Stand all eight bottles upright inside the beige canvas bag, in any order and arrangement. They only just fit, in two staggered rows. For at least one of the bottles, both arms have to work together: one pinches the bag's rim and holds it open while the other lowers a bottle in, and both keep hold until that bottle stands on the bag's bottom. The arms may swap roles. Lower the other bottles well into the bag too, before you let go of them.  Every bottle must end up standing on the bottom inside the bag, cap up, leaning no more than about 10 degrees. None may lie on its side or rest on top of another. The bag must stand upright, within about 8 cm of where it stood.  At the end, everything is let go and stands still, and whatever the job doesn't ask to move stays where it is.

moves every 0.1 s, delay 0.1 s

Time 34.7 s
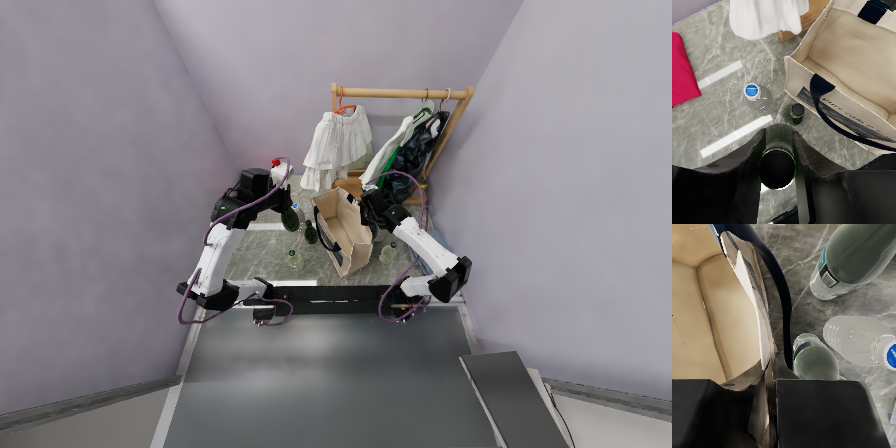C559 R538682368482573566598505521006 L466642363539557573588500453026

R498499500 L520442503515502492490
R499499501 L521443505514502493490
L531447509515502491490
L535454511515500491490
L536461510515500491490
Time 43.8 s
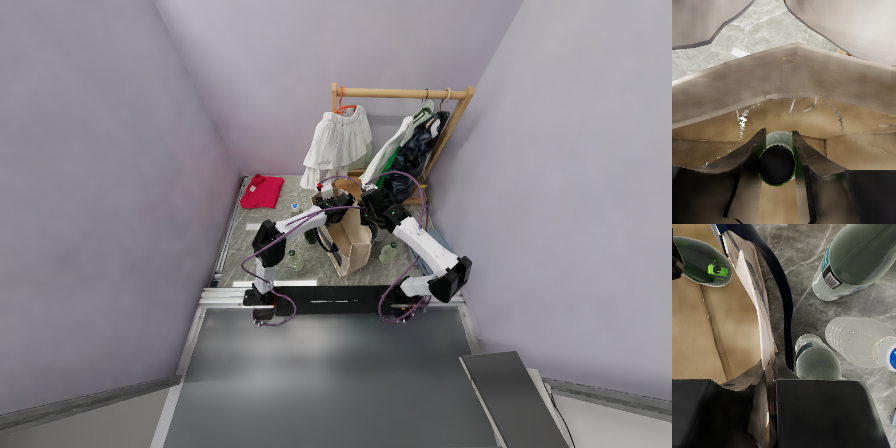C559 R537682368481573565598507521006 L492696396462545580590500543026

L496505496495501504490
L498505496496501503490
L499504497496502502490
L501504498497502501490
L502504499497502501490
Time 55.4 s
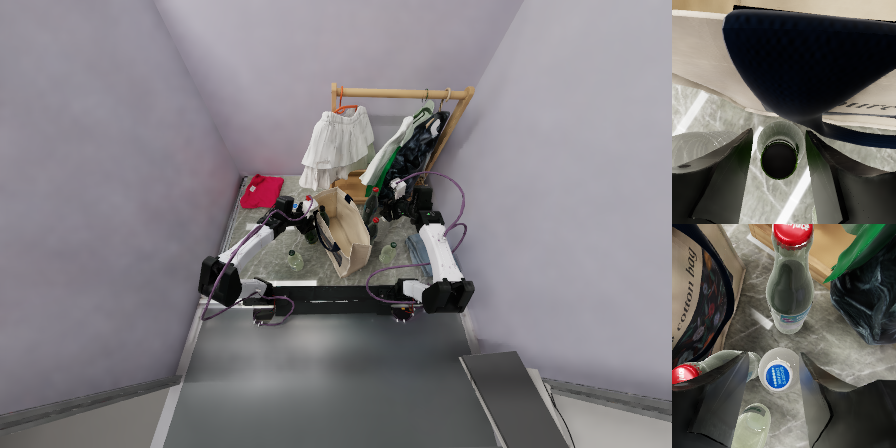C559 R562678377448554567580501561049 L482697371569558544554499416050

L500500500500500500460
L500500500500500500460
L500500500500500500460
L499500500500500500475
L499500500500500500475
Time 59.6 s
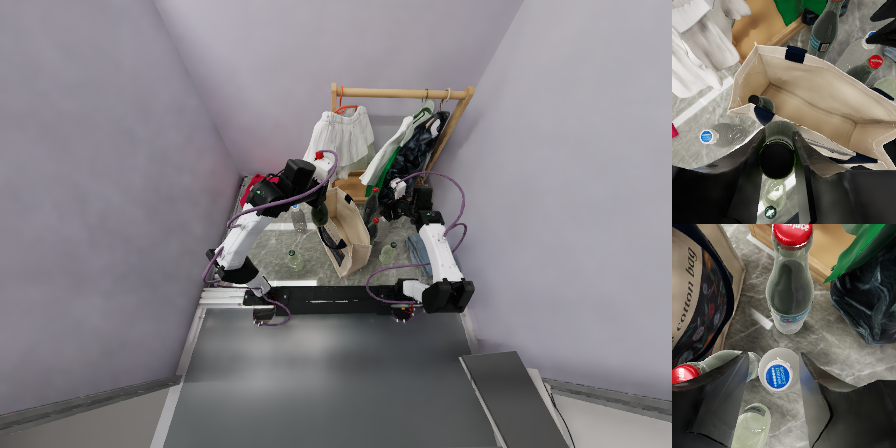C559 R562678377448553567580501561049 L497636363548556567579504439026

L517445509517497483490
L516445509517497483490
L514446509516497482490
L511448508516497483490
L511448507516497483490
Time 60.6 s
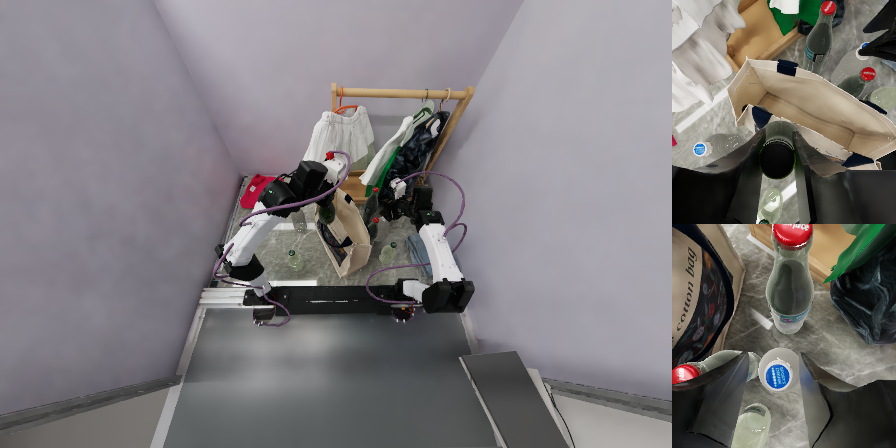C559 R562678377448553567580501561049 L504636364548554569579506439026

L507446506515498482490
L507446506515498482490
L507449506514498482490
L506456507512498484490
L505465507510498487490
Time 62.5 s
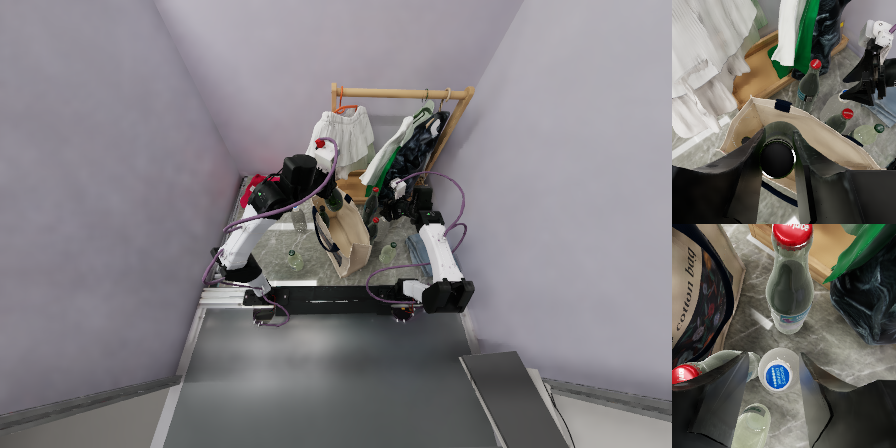C559 R562678378448553567580501561049 L505621366555535576581500442026

R500524501 L507533510496499503490
R500534500 L507537514497495502490
R500536499 L504532515499492499490
R500527499 L501512512502492496490
R499521500 L499507515503488494490
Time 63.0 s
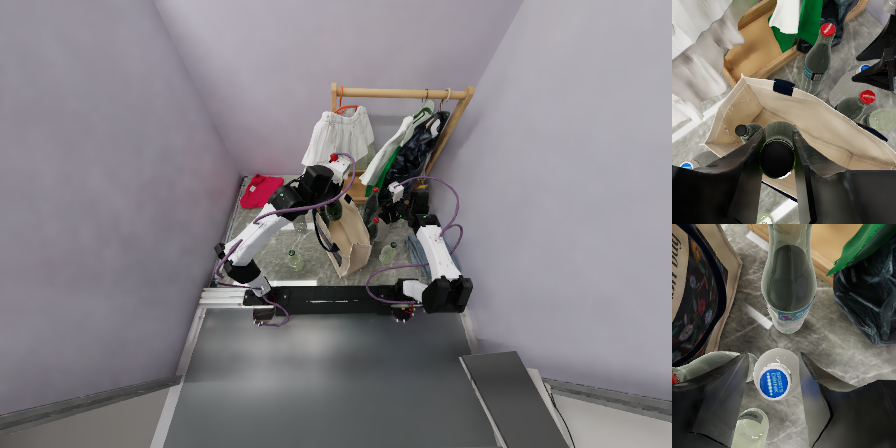C559 R562685378448554567580501561049 L510641370548548573582504443026

R500518500 L498508517503485494490
R500517499 L498511517502485495490
R500517498 L496522518499484497490
R499515497 L497528520498483498490
R500514497 L499528520498484499490
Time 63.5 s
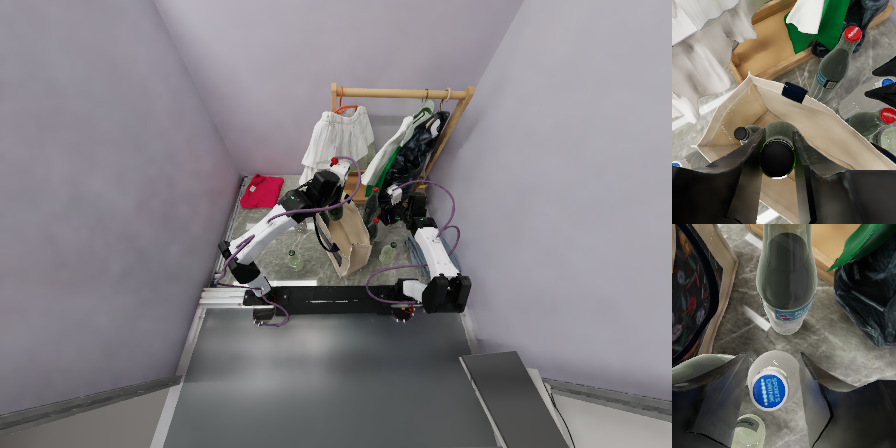C559 R562689379448552568580500561049 L510648375539547579589503454026

R500513496 L501537522496483500490
R500512496 L501543524495483501490
R499511496 L500540522495484501490
R500512495497500500500 L499543521495483502490
R500512495497500500500 L496544521495483502490
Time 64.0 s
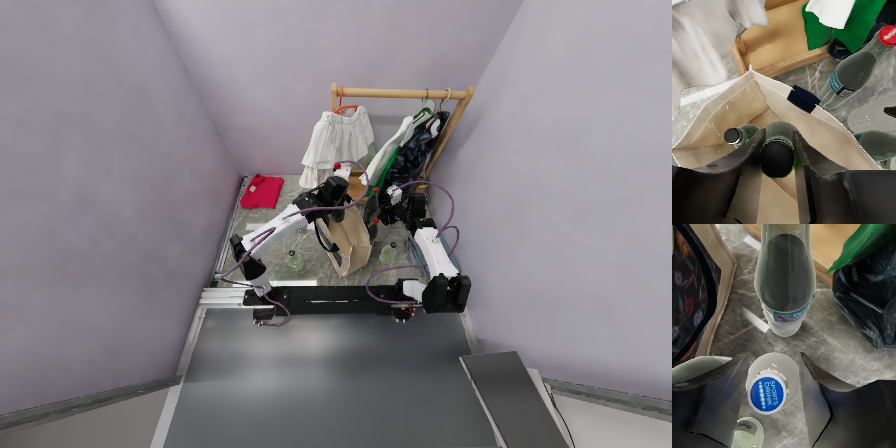C559 R562689380448552568580500561049 L513660381528551582595501467026

R500511495497500500500 L493536518497484501490
R500506497 L491539516497485502490
R500502498 L489541515498486502490
L489543514500486502490
L488546513501487503490
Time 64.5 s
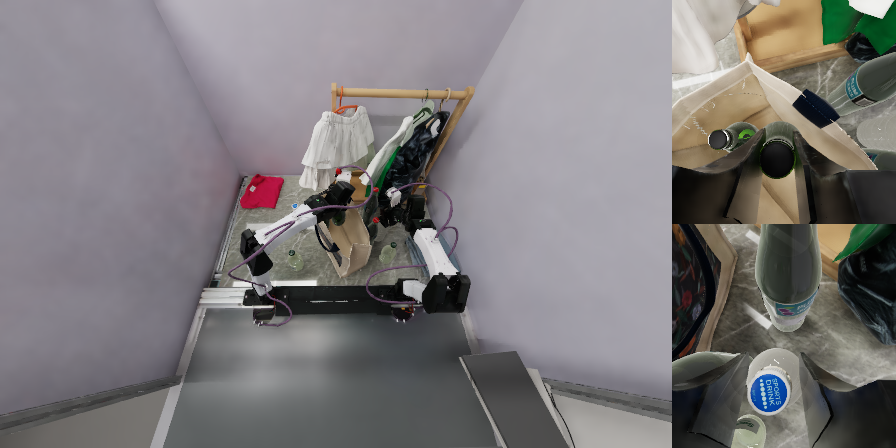C559 R562692379448553567580501561049 L513673386518554582598500479026

L488543513502488503490
L488537514503490503490
L489527516504491502490
L488520517506492502490
R500499500500500500460 L488516518507493503490
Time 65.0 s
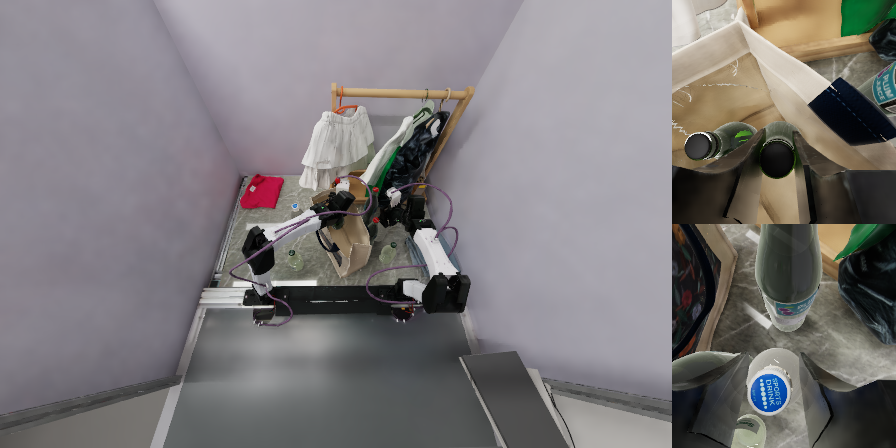C559 R562692379448554567580501561049 L512687389511553584599501486026

R500499500500500500460 L488516517507494504490
R500499500500500500461 L490514516507495503490
R500499500500500499471 L491513516507495503490
R500499500500500499471 L490513514505495502490
R500499500500500500471 L490512513504495502490
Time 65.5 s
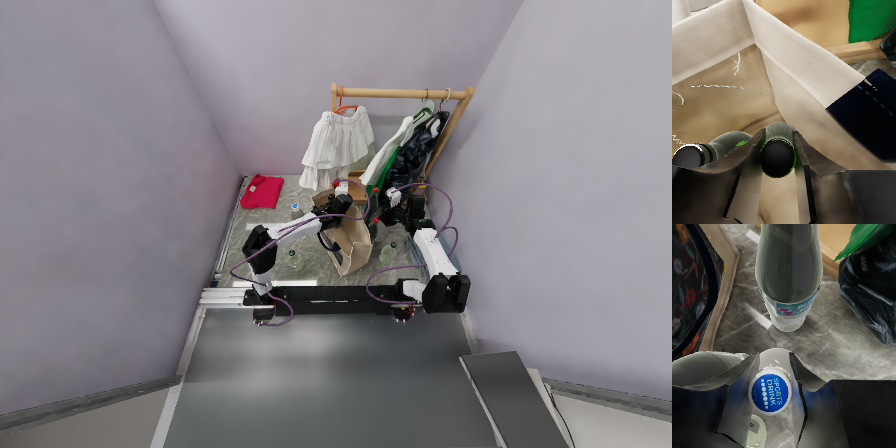C559 R562692379448554567580501561030 L512692392510548587599502487026

L490512511503495502490
L490513509503495503490
L490513508502495503490
L490513507501495503490
R500495500 L490512506500495504490
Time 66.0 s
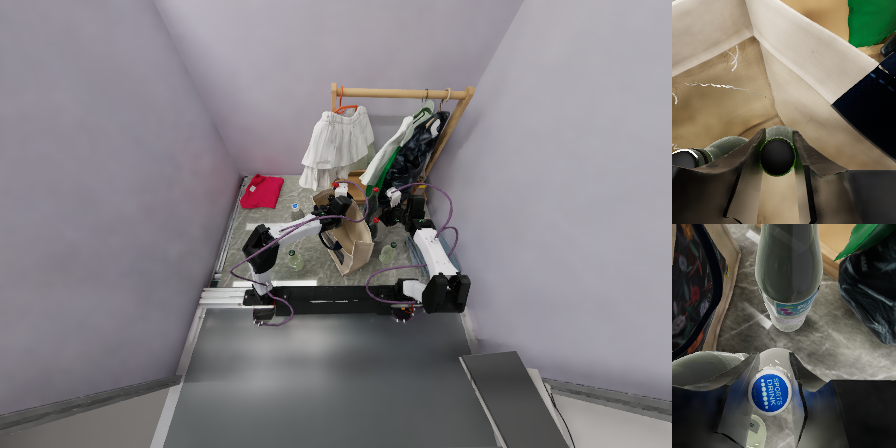C559 R562692379448554567580501561030 L512694394511546588599502487026

R500492500 L489511505500495504490
R501479500500502500490 L489511505500495504518
R501466500500503500490 L489510505500495504518
R502451501501506500490 L489510505500495504517
R502437505505507501490 L488518499496497507500
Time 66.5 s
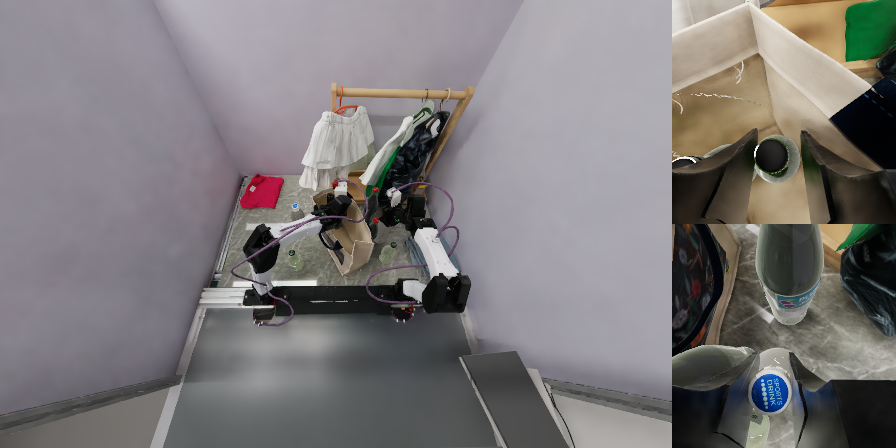C559 R563692376450558565581503559030 L512691397510540591599498490042

R501429511510508502490 L490525493492499508500
R499425512512508503490 L493525491491501509500
R498425510511509504490 L495524491491501508500
R498425508511510504490 L495522491492502508500
R498438508510507504490 L496517492493501507500
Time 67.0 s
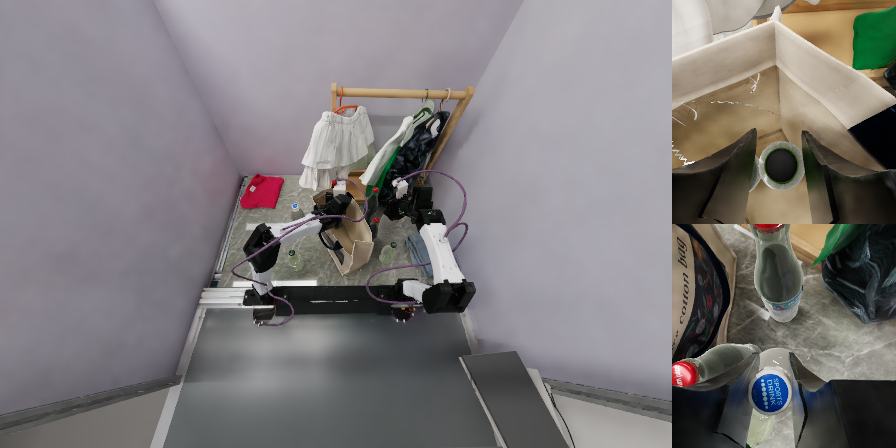C559 R565676376458559569586502551030 L510692398506540592600500493043

R498440508510507504490 L496508492494502506500
R499440508509508503490 L496501492494502505500
R499432508510510503490 L497494492494502505500
R497438509512507503490 L498493492495502504500
R496429506514508504490 L499475491495505503500
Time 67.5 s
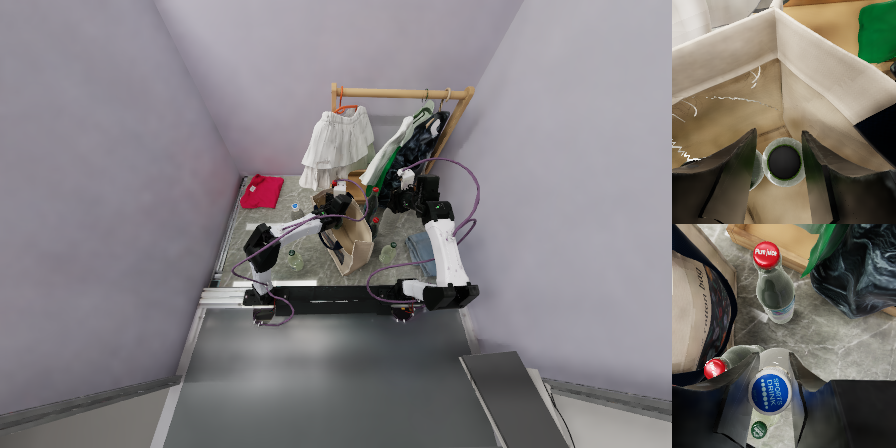C559 R565661375464559573590502543030 L510692397506541591600502493043

R496424502514509505490 L499463487495508503500
R493413497514510505490 L500444483495513502507
R493424500515507505490 L499452483496512501507
R493424496516508506490 L497445479496515501506
R492430494514507506490 L489450479495515502500
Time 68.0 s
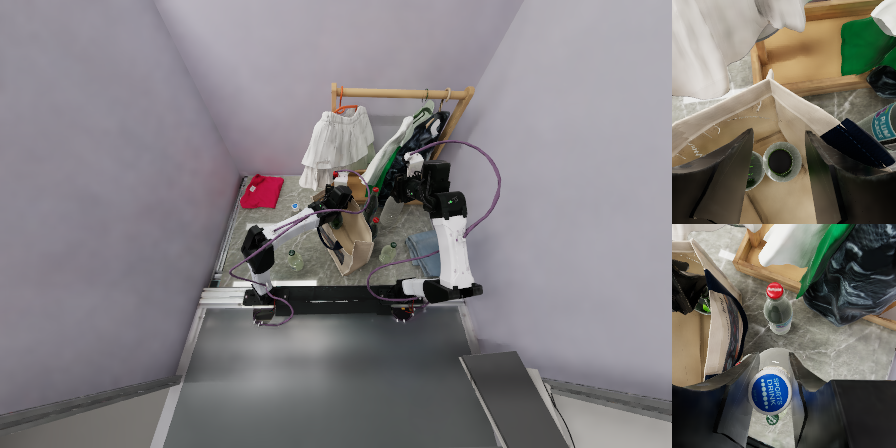C559 R563641373468553579593500537030 L511678397511541591599501487049

R488425492514507505490 L483450479493517503500
R481429493515502506490 L469460481493514503500
R477440493515499507490 L458471483493512503500
R479457495512498506490 L459484483493511504500
R475469497510495505490 L459497484492510504500
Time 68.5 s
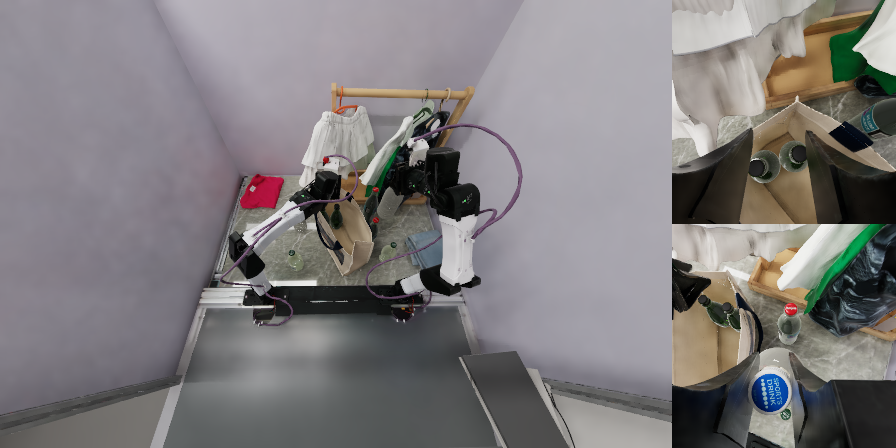C559 R557624368467547582593500538030 L502660396520540589598499478050

R470472500511491506490 L461509484491510505500
R465471501512489507490 L459518485490510505500
R462469501513487508490 L458518486490509505500
R458468502513485509490 L458515486492509504500
R455468502514484510490 L460513485492510503500
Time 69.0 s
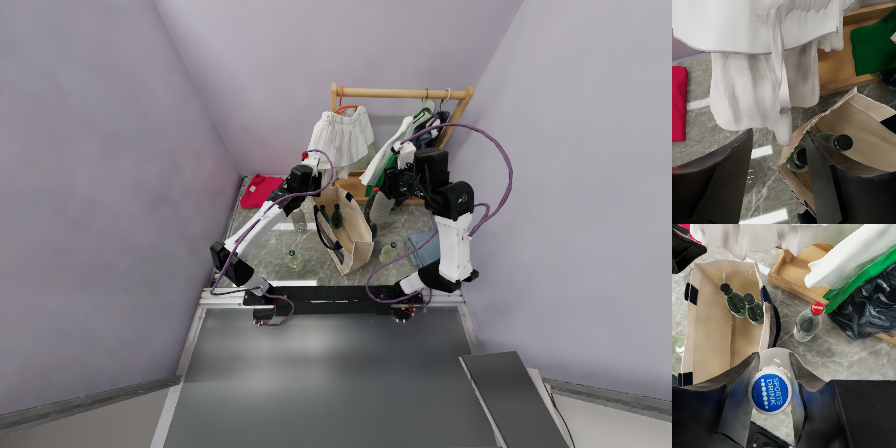C559 R547625365458551575587500549030 L483659397521544588597500477050

R452465501514482511490 L462518485493510502500
R449462500516481512490 L464522486493510501500
R453463502515482511490 L474524486493510501500
R454463503515483512490 L487525488495510500500
R459463504515485512490 L498524489497510499500
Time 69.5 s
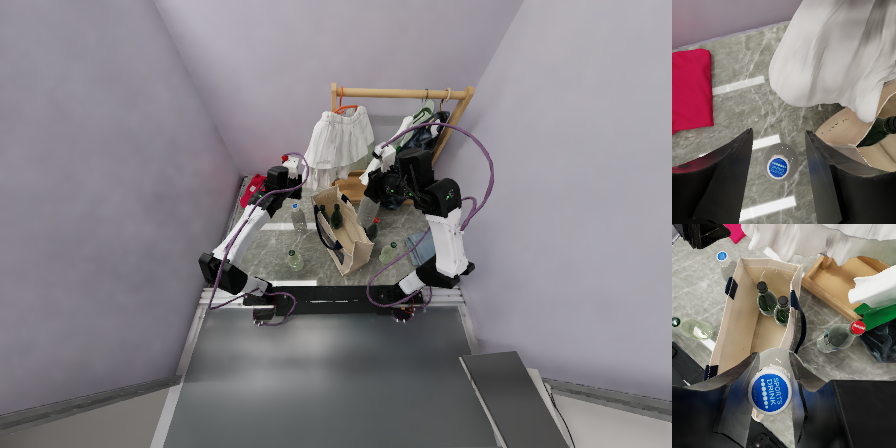C559 R533626362443551564576503565030 L464664397519549585597502477050

R463463504515487512490 L502525489498509499500
R467462503515488512490 L504521490498508499500
R472462505514490512490 L504511492499507498500
R474462505514492512490 L505507493500506498500
R477463504513493512490 L506507492500506498500
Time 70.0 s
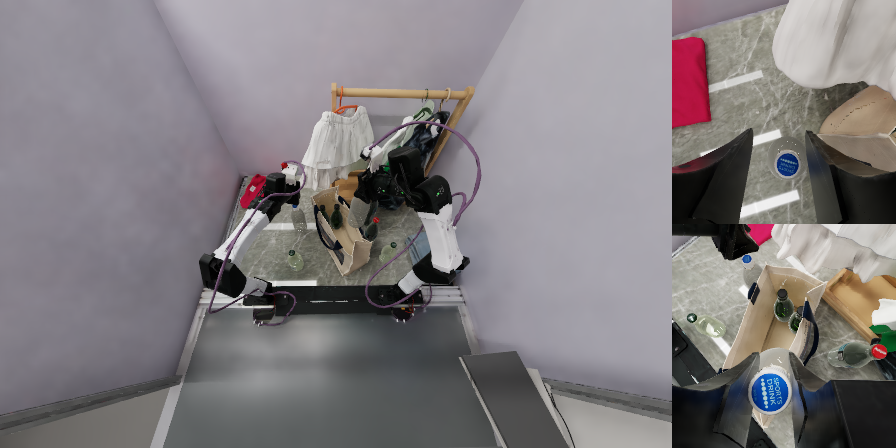C559 R525627361435550557567503574030 L462673396522551583596502473050

R478463503513493512490 L507509491499506498500
R479463503513493512490 L507510490499506498500
R478463504513493512490 L506510491499506498500
R478463503513493512490 L506510491499506498500
R480463503513494513490 L506507491499505498500
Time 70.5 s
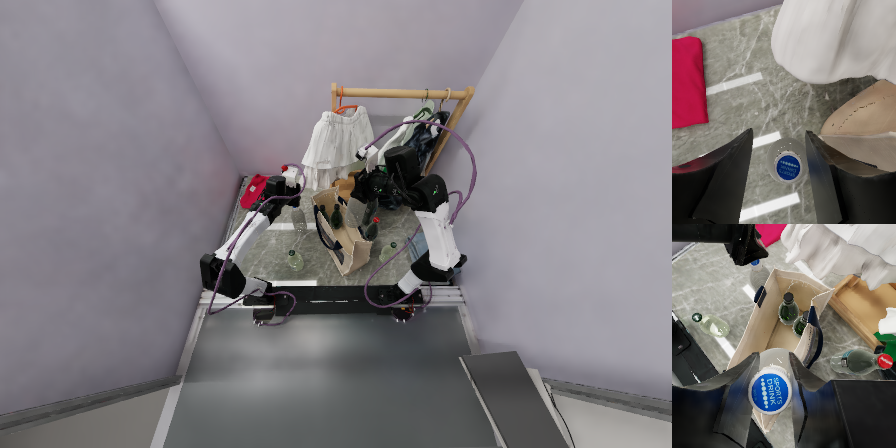C559 R522627360432550554564503577030 L462677396523550584596502473050

R483464504512495513490 L506504491499505498500
R485464504512496512490 L506501491499505498500
R486464505512496512490 L506500490498505498500
R486464505512497512490 L506501490498505499500
R486464505512497512490 L506502490498505499500
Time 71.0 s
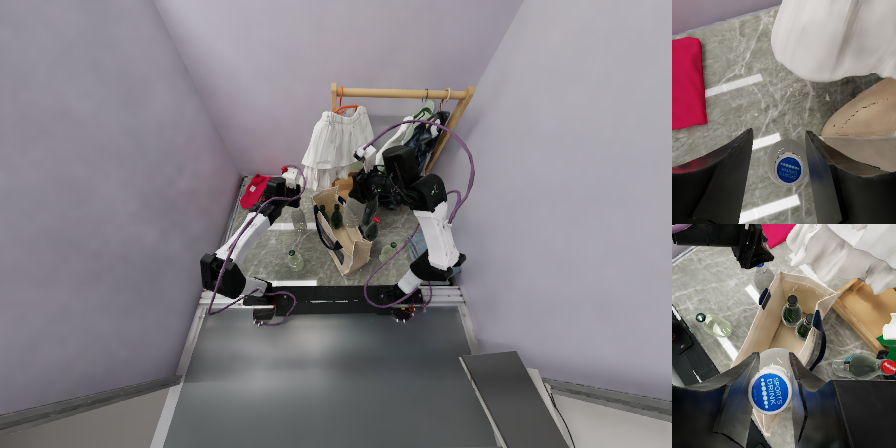C559 R520626360431549553562503578030 L462678396523549584596502472050

R487465505512497512490 L505502490497505499500
R489466505512498511490 L504504492497504499500
R492471506511499510490 L503505494497502500500
R495476506509500508490 L501507496497501501500
R497482505507500506490 L499506498
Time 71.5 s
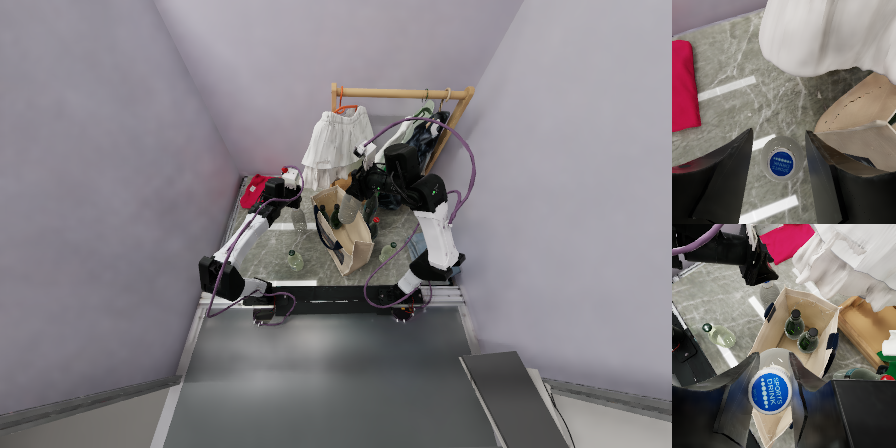C559 R517622360426542553559502580030 L464677394528549583595500468050

R499487503505501504490 L499504499
R501492501503501502490 L499502500
R503495500
R503498499
R503498498
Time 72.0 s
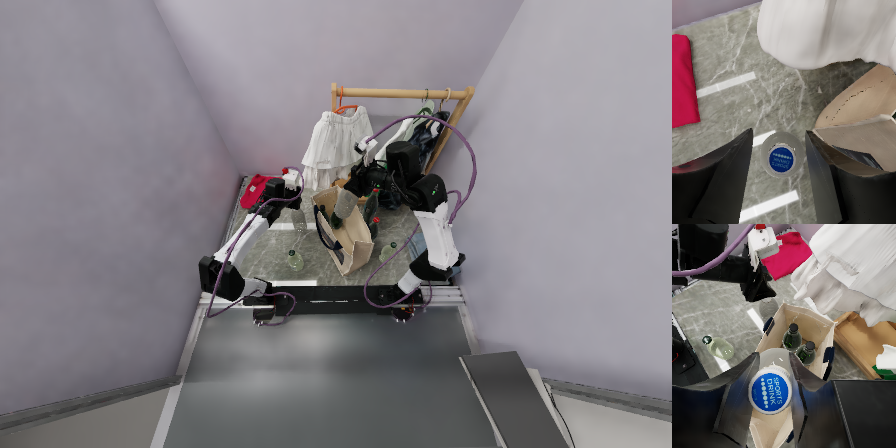C559 R516618362424536555559501581030 L464678393528551582595500468050

R503498499
R503499499
R503499499
R503500499
R502501500
hold
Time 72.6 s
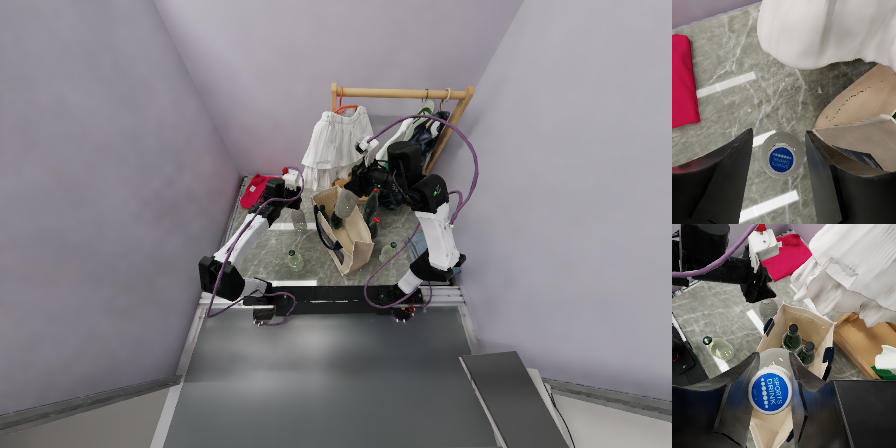C559 R516617362424535555559501581030 L464678393528551582595500468050

R501502500
R501502500
R500506501 L501503501
R500509502 L501506501
R499520506498500498490 L501515501
R497530512497500497490 L500521502
R490540518497500496490 L501523503
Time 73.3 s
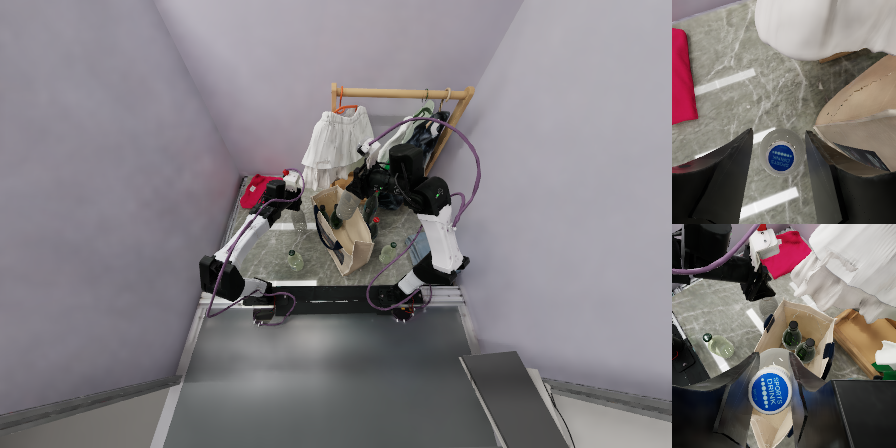C559 R517619360425536555559501581030 L463682393527553581595500468050

R484546522498499496490 L501521504503500499500
R485536520 L502510506505500498500
R483534518500499499490 L502505507505500498500
R481532515502499500490 L503502507505500498500
R482529513 L503501507505500498500
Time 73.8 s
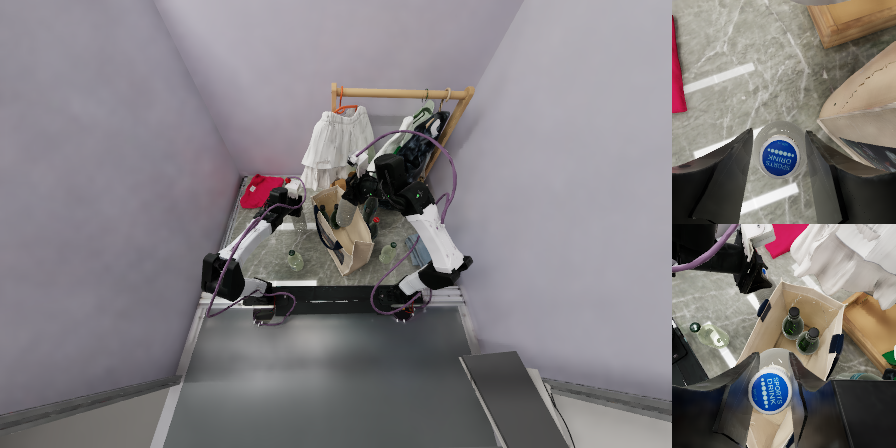C559 R514634364427544553559502580030 L463691392527554580595500468050

R482535512501499499490 L502503505504500499500
R480538512500499498490 L502502505503499499500
R482535511 L502500505503499499500
R482539511499499498490 L501498505
R483542511499499497490 L500498505
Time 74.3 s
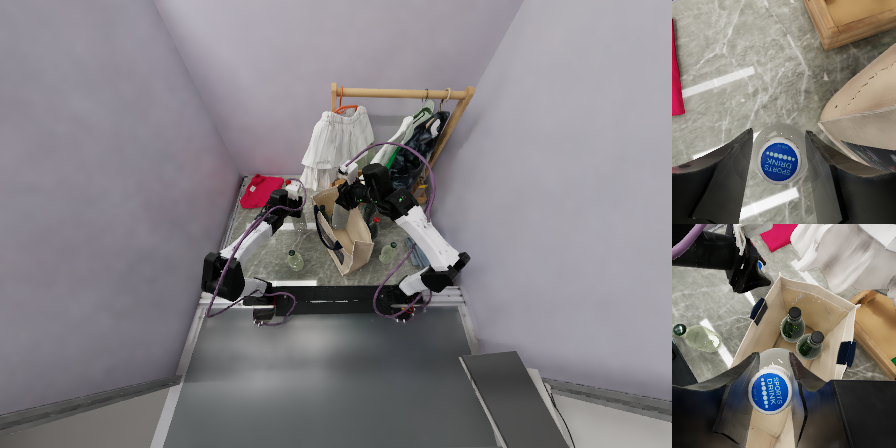C559 R509647368428546552559502581030 L463693392527552581595500468050

R484538510 L500499504
R483543510499499497490 L500499504
R482548511498499496490 L500499504
R483545510498499496490 L500499504
R482551511497499496490 L500499503
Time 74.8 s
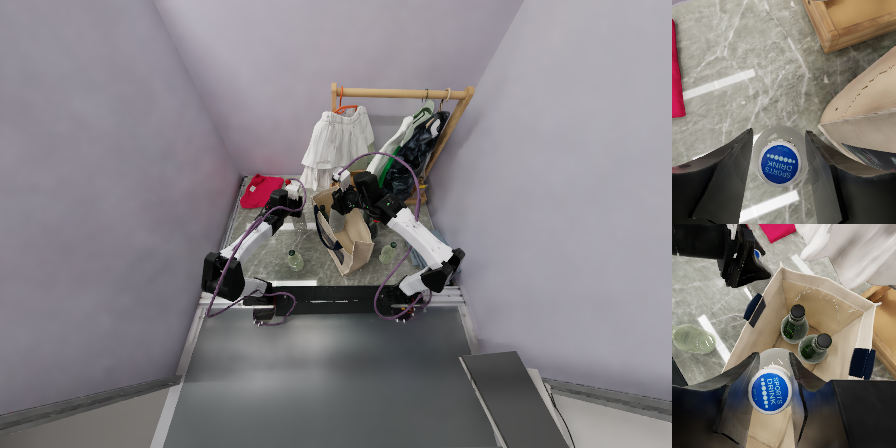C559 R505658370429548551558501581030 L463692393527551582595500468050

R482557512497499496490
R486550510498499496490
R488551509498499496490
R489549509500499498490
R488546509
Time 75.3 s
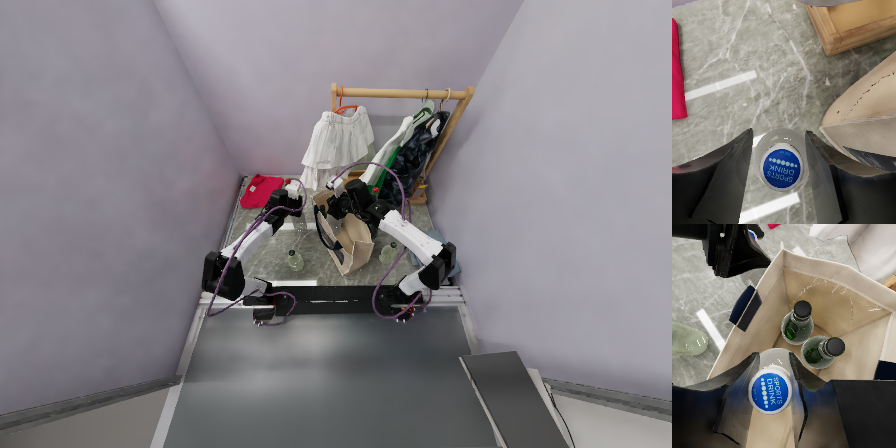C559 R501671372429550550558501581030 L463692393527550582595501469050

R488546509502499500490
R488540510503499501490
R488534510505499503490
R488530510505499503490
R488527510506499503490
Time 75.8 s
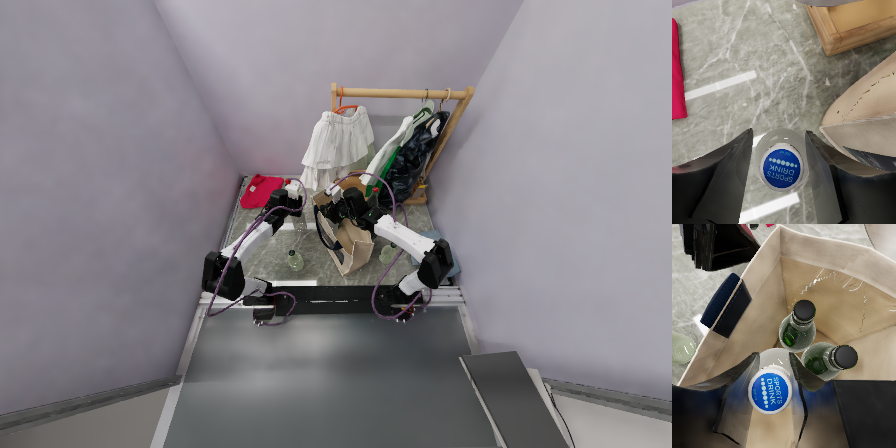C559 R499681375428547551558500581030 L463692393527550582595500469050

R490526508505499502490 L500500500500501500460
R491525508504499502490 L500500500500501500460
R493522508504499502490 L500500500500501500461
R494520507504499502490 L500500500500501500471
R495518507503499501490 L500500500500501500471
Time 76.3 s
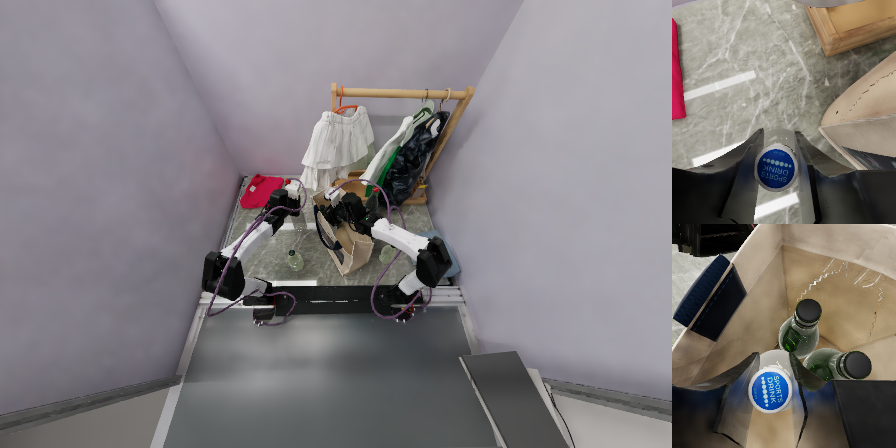C559 R497687376427544552558499582030 L463692393527550582595500469030

R495516506503499501490 L500500500500501500471
R495514506
R496513505
R497513505
R497513505
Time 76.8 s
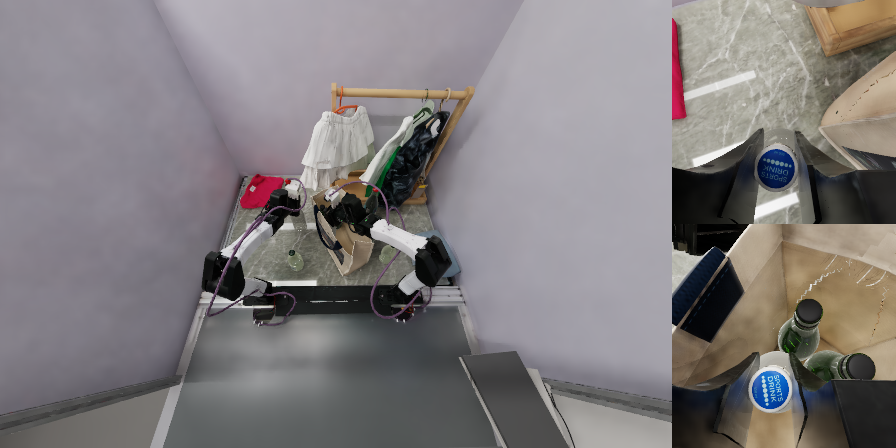C559 R496689376426543552557499582030 L463692393527550582595500469030

R497513505502500500514 L501496499
R497513505502500500514 L501492499
R498512504501500499514 L501478498
R502521498497500495500 L500465498
R508531493491500491500 L499450496502500499490
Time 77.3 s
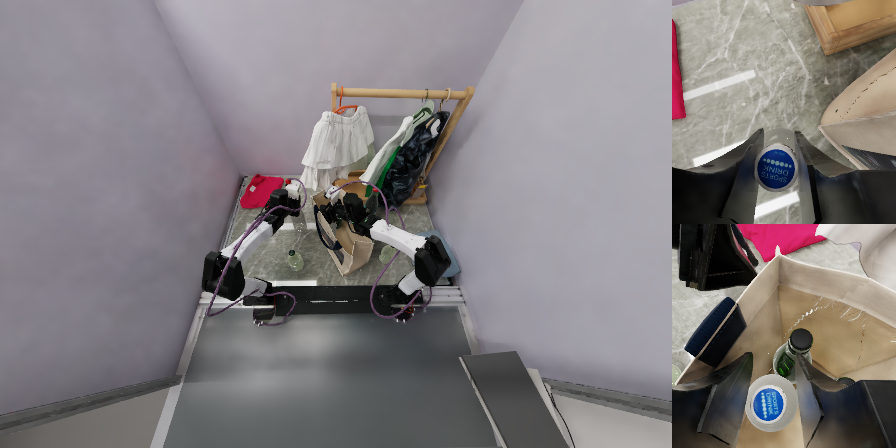C559 R493682379423530556557495582043 L463692393527552581595500468030

R509531491489500489500 L499436498506499498490
R509525490489500490500 L500425502511499496490
R510523490490500490500 L501429505514499496490
R511505490490502492500 L499416504517499495490
R510503491491502492500 L499427502516499495490
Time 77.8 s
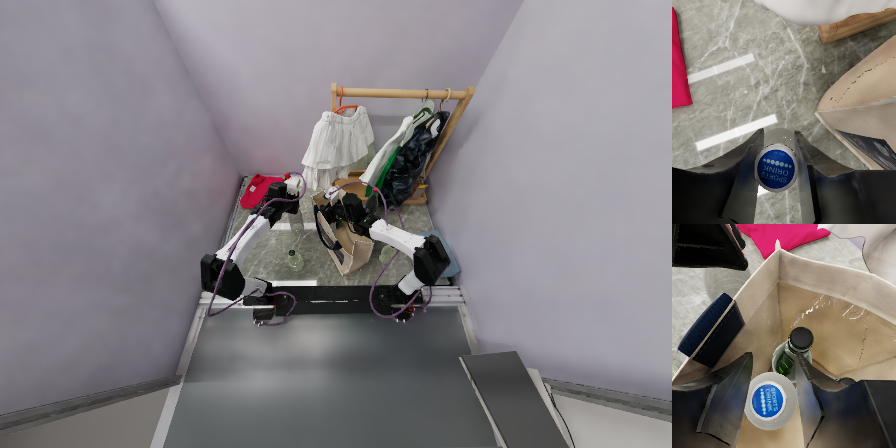C559 R493684379423532555557495582043 L463685390526559577595500468030

R511485491491504493500 L498411499517499495490
R510487491492504494507 L499420501517499494490
R515471489491507495507 L498407498518499494490
R515480487491506495505 L498421499518499494490
R519467485490509496500 L498412495518499494490
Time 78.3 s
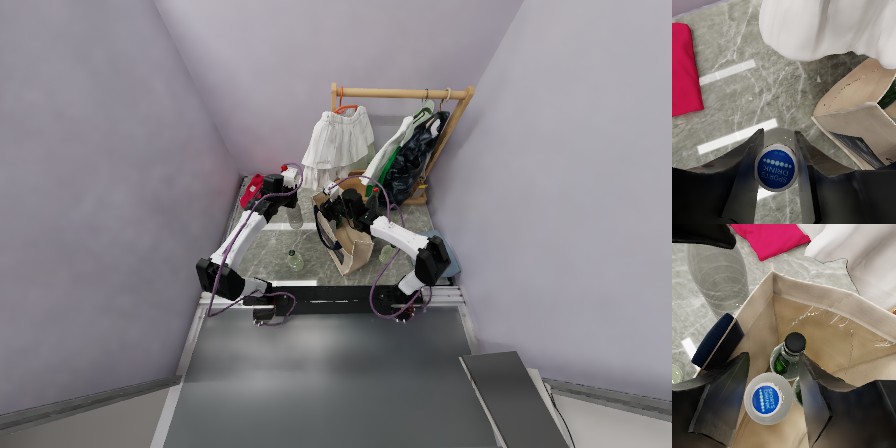C559 R494677380426534557559495580049 L462672390526556578595500468030

R518477485491508496500 L498425497517499495490
R527475481489511495500 L497413494517499495490
R525488482489509495500 L498425497517499495490
R534484479488512494500 L497415495517499494490
R542488476488513493500 L498417497516499494490
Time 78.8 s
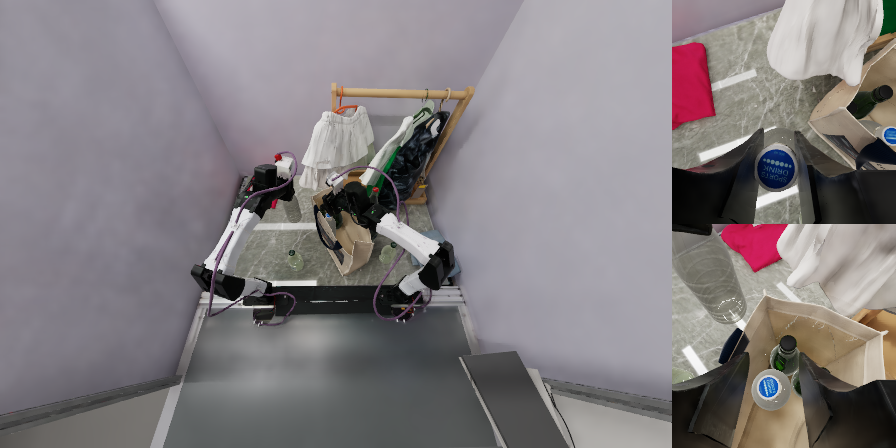C559 R498665379430534563566497575049 L462656388527551581595500468030

R551491472487514492500 L497414495515499495490
R543497475489511493500 L498428497515499495490
R544502476488511493500 L498434495514499495490
R546507477488512492500 L499439492513500496490
R554511475486514491500 L500433492513500496490
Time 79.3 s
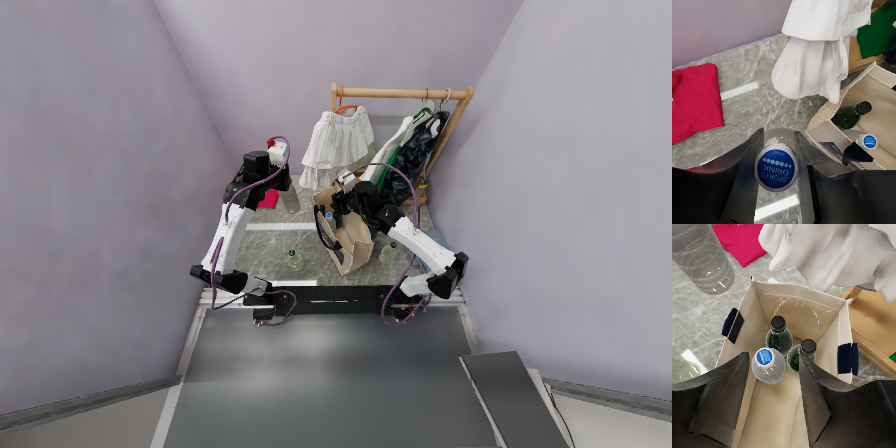C559 R508658373437537568573499568049 L461640387528547584595500468030

R560510472486515491500 L502425491516500495490
R552510477488512492500 L502434491516500495490
R552514476487512491500 L508443487515502495490
R552519475485512490500 L514452485513503495490
R558521473484514490500 L520453484512504495490
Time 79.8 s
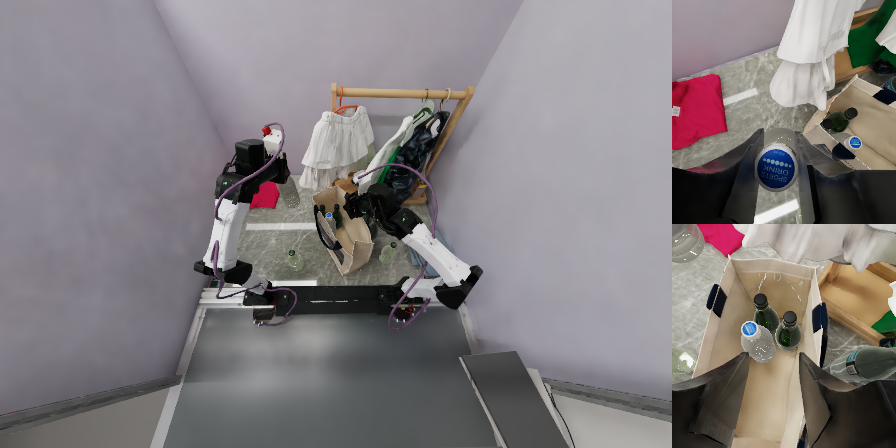C559 R522654368446541574580500559049 L463628385530544584594501466030

R549519475485512491500 L516454488513503495490
R551516473486512492500 L519456486514503494490
R552516471485512492500 L521461483514503493490
R558516470484514491500 L530462479514504493490
R549514472486512492500 L524461482514503492490
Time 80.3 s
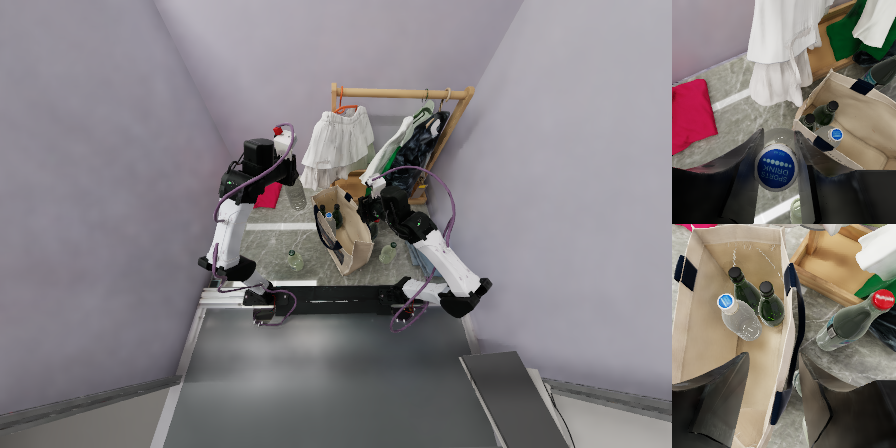C559 R536655363456548576587501550049 L473626381538545581590502457030

R547515471487511493500 L524461482514503491490
R547519470487511493500 L523462483514502490490
R552523469486512493500 L527462482514502491490
R550535468485511494500 L534461479515504490490
R544548468484510493500 L538458478515506487490
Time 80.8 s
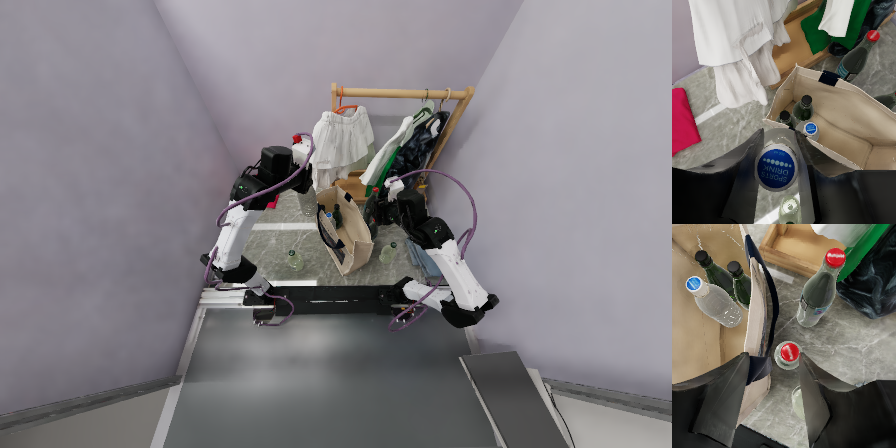C559 R550654358467550580592500538049 L486627373546546576585504447030

R537559469482507493500 L536458482514505486490
R531563471482505494500 L535458485514503486490
R529562474484505495500 L535457488514503485490
R525559475486504495500 L534458490513502485490
R518546478488502496500 L527456494513501484490
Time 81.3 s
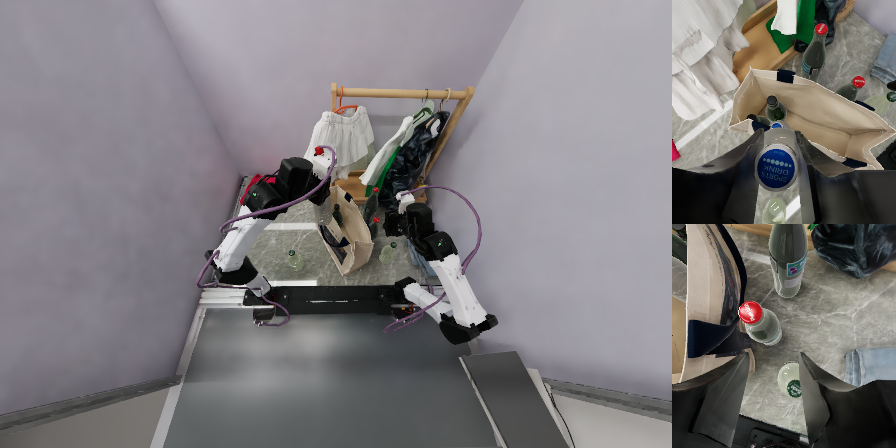C559 R563669353477557579596500528049 L502628362556546569576505436030

R514538481490501497500 L521453496513500483490
R512533483491501498500 L517449497513499482490
R511534484490501498500 L517447497513499481490
R510532483489501498500 L518447497513500481490
R509528484490501498500 L517449497512500481490
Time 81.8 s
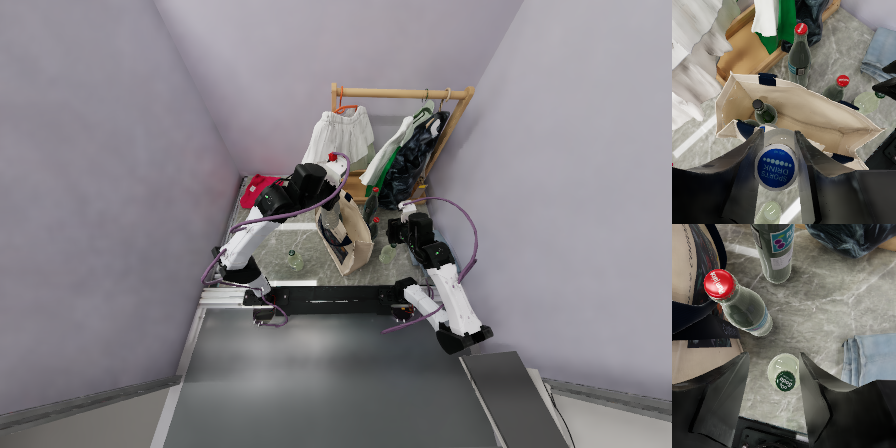C559 R567678351480558579597500525049 L509630359558546567573507432030

R508526483490501498500 L515449498511500481490
R507525483490501498500 L513450499511500480490
R507525483490501498500 L513450499511500480490
R508525483489501498500 L512452498510500481490
R508526483489501498500 L512453498510500481490
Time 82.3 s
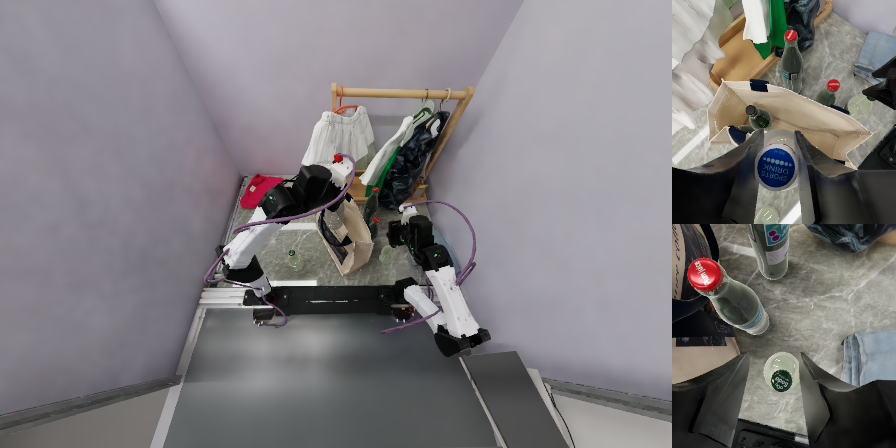C559 R569681350481558579597500524049 L513629358560544566572507431030

R507523483489501498500 L510454499510499482490
R505521483490500498500 L507454500509498482490
R504519483490500498500 L506454501509498482490
R504518483490500499500 L506454501509498482490
R504519484490500499500 L505454500509498482490
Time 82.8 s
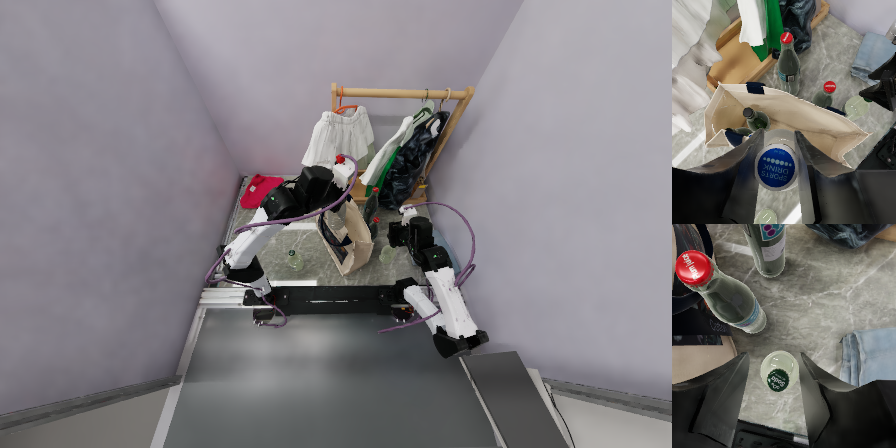C559 R569682350482558579597499523049 L514628357561544566571507430030

R504519484489500499500 L504455501509499483490
R504518484490500498500 L502462502508498486490
R503516485490500498500 L499471504507498489490
R503514487492500498500 L499479504506498492490
R502511489493500499500 L498485503504499495490
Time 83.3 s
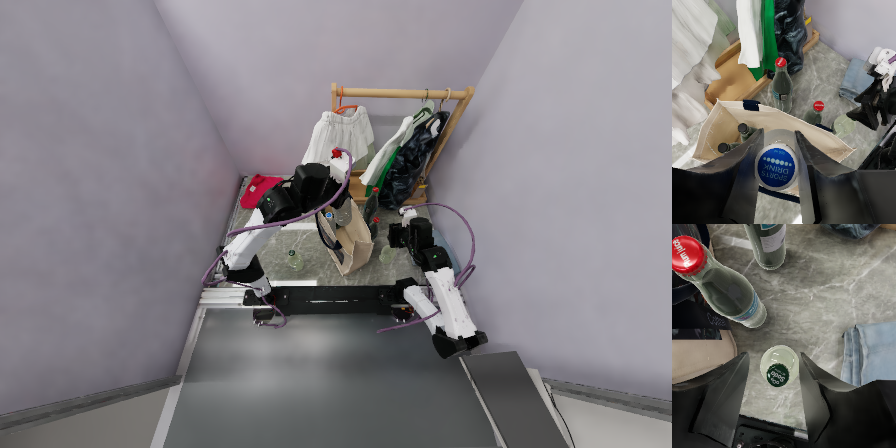C559 R570685348482561577597500523049 L516620357565533568572502431030

R501508492495500499500 L497490501503499497490
R501504495 L496495500
L495497499
L496499499
R499498502 L498501499
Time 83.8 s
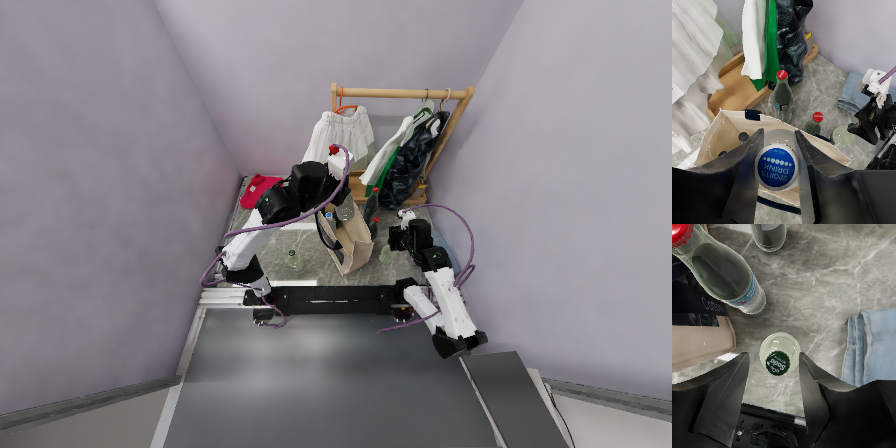C559 R571688346483566573597500523049 L516617357566528570573500431030

R499498502 L501504500
R499498502 L503506502
R500497502 L503506502
R500498502 L503506502
R500498502 L504506501
R499498502 L503506501
R499498502 L503506502
R499498502 L503505502
